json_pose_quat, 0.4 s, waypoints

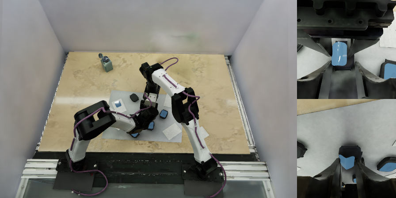R 368 -27 31, 0 2 -100, -19 -98 -2, 29. L 337 -29 21, 89 -15 -43, -17 -99 0, 41. Camera -156 -34 966, 50 1 -86, 6 -100 2
{"right": {"position": [0.368, -0.027, 0.031], "rotation": [0.008, -0.995, 0.095, 0.001], "gripper": 0.029}, "left": {"position": [0.337, -0.029, 0.021], "rotation": [0.044, 0.841, -0.072, 0.534], "gripper": 0.041}}

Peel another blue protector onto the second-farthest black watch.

{"right": {"position": [0.366, -0.031, 0.032], "rotation": [-0.001, -0.995, 0.096, 0.001], "gripper": 0.028}, "left": {"gripper": 0.036}}
